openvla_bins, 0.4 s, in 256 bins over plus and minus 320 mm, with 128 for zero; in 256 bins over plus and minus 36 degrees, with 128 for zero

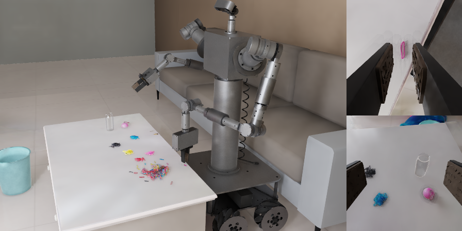R -239 -175 2241, -75 66 -6, -33 -29 90, 78. L 63 233 1868, 0 94 34, 75 -23 63, 18. Camera 897, 0 -94 -34

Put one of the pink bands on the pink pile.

128 128 128 128 128 128 255 127 135 129 128 128 128 59
